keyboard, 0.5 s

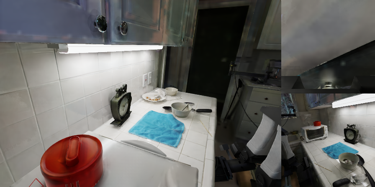R 363 611 475, -92 38 11, 35 65 67, 29. Camera 679, 1 34 94, 100 -3 0

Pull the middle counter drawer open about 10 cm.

> d32 r3 s29 k4 q2 l6 x29
